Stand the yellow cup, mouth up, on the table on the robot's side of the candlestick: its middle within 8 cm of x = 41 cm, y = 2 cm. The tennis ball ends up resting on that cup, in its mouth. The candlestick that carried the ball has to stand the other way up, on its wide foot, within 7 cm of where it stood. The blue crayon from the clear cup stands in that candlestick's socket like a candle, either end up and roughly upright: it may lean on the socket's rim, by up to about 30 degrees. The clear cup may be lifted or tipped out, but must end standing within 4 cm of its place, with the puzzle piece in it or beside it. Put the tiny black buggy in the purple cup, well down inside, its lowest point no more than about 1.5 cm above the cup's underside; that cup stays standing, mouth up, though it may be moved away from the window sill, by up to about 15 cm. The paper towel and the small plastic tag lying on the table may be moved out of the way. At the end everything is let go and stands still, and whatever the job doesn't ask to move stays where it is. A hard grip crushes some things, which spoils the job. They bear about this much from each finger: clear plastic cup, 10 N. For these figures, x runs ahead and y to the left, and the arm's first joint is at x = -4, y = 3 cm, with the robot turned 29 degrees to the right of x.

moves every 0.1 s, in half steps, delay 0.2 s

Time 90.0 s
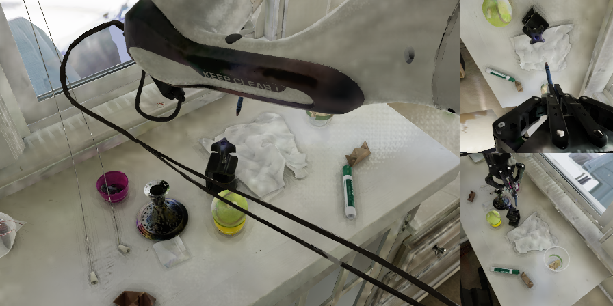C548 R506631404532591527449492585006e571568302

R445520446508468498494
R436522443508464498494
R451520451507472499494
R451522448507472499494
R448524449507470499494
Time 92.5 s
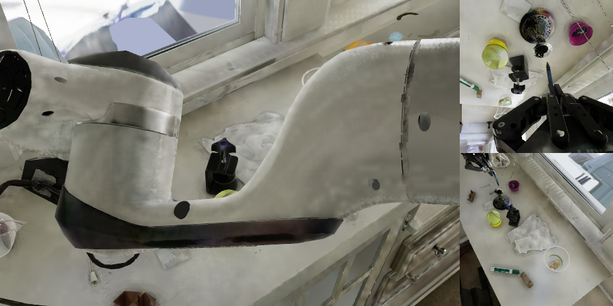C548 R471641379520582554411491545006e568568296

R503510495
R504504497
R505498498
R506494501
R504494500
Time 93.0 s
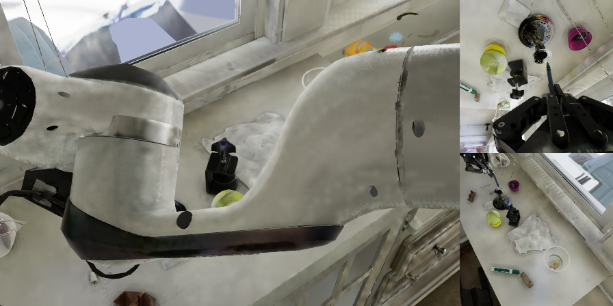C548 R470644377518582555411490545006e568568296

R503496499
hold
hold
hold
hold
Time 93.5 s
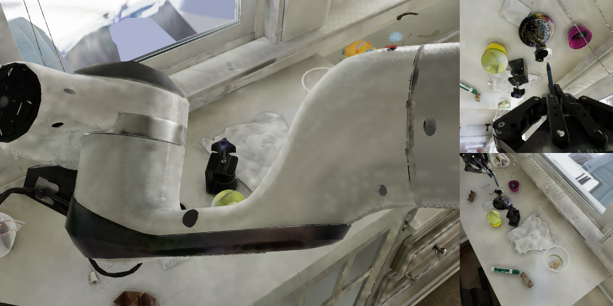C548 R471643377518582555411489545006e569568295

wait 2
R505512503
R512522504
R510534503
R508540502
R506530501
R504528502
R502526505
R499526506
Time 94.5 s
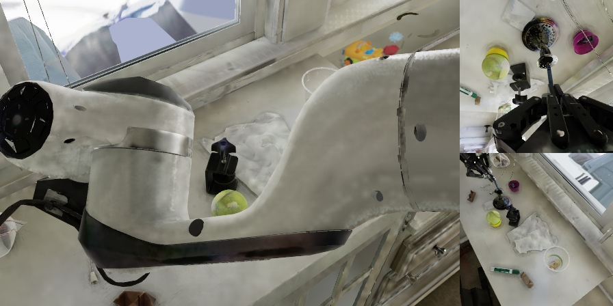C548 R473649377518582554411490544006e569568295

R499520506
R498518508
R498520508
R497522510
R497524510
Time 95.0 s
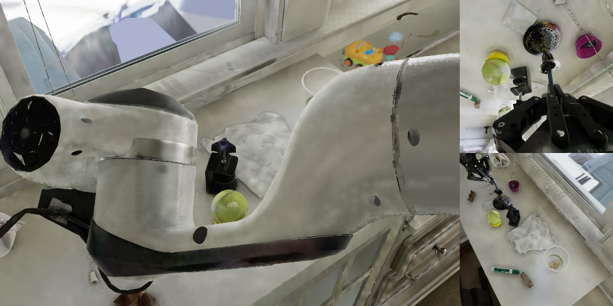C548 R473652376517582554411490544006e569568296

R497520510
R497514510
R497510510
R497506510
R497504510
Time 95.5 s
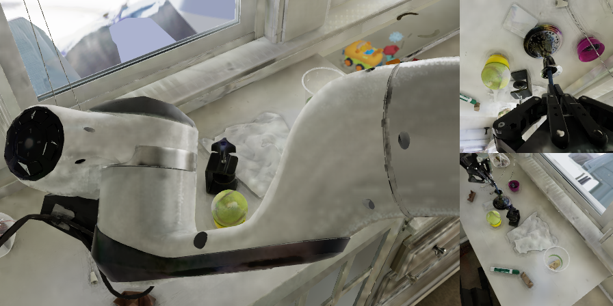C548 R473655376517582554411490544006e569568296

R497504510
R497502505
R496500503
R496498500
R494496499
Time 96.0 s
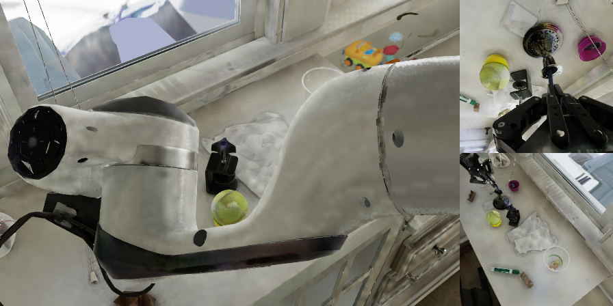C548 R473656378518582554411490545006e568568296

R496496500
R497496501
hold
hold
hold
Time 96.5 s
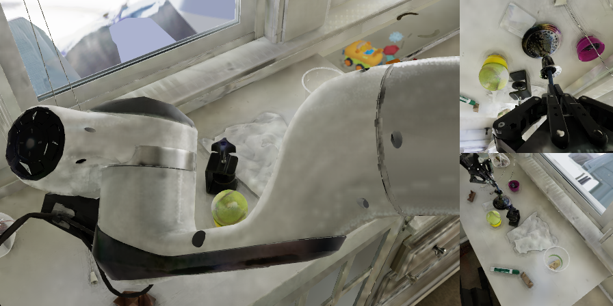C548 R473656377517582555411489545006e568568296

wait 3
R501500498499500497529
R501498498499500497529
R501498498499500497528
R504498497499500497518
R501482489498500499509
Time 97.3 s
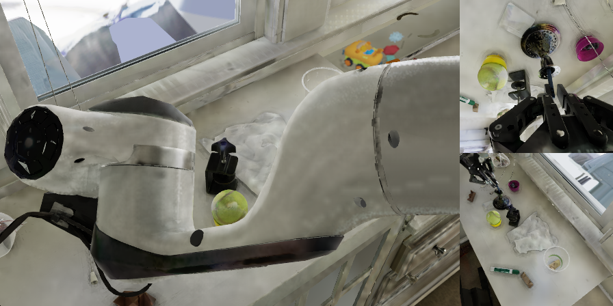C548 R472656378517582555411489545021e568568296

R498466483
R495450475
R496440469
R496414461
R497392455
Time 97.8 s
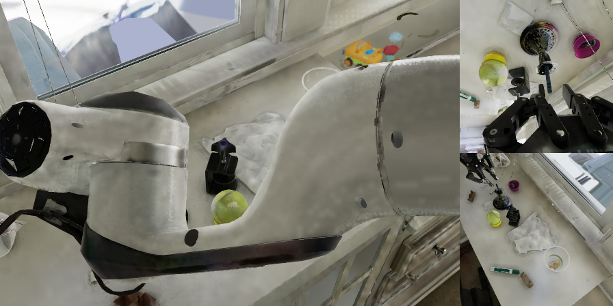C548 R471652377518581556411489545035e568568296

R495372450
R494360447495498502500
R498400458495496502500
R500444470493496501500
R502484483494498499500
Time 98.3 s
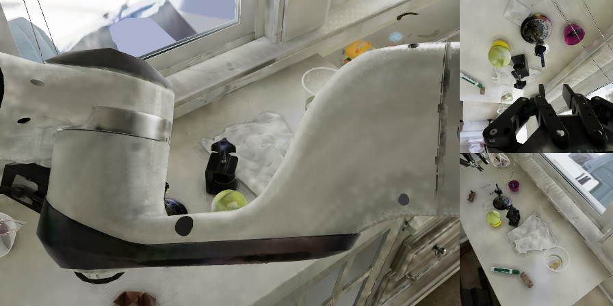C548 R470631371518580556412488545035e570568293

R503504490492498498500
R503508490494498499500
R500508491494498499500
R501506494
R500504496
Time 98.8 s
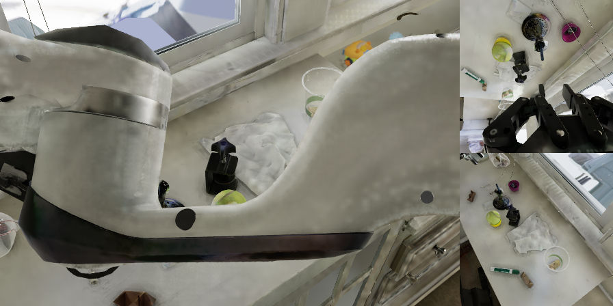C548 R470626369518581556411489545035e572567293

hold
hold
hold
hold
hold
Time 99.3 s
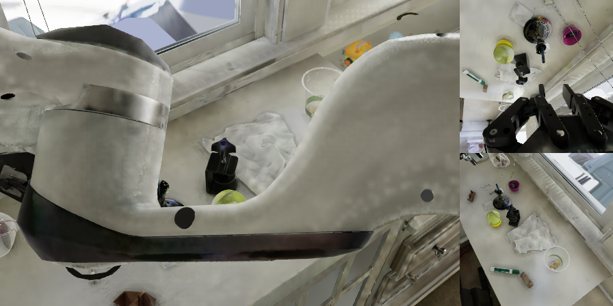C548 R470627368518582554411490544035e572567293

hold
hold
hold
hold
hold
